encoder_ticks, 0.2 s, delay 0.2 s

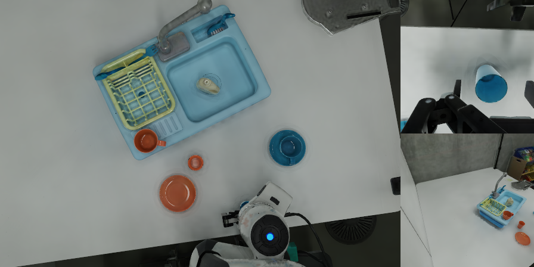R joints -22 27 -3 -159 -5 186 -18, 319 -136 62, 1 0 -100, 1 100 0, 79. Camera 459 -38 1154, 7 -1 -100, -17 -99 0
1803,2358,2016,238,1995,4169,1846,79

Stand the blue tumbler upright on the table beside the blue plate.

1804,2415,2015,268,1996,4191,1846,80
